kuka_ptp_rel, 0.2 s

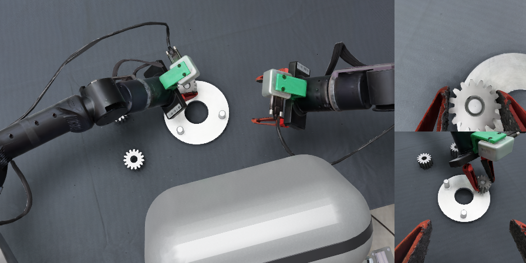R joints 19 117 -37 -42 -40 24, 331 -124 169, 29 71 -64, 93 -38 1, 65. L joints -13 153 -78 29 38 -1, 432 -10 32, 16 -68 -72, -97 -24 1, 42. Camera 156 44 1018, 18 -5 -98, -26 -96 0

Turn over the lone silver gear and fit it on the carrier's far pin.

R: GRIP(65.8)
L: PTP_REL {A1 0.11, A2 -0.05, A3 0.00, A4 0.10, A5 0.02, A6 -0.09}
L: GRIP(30.0)
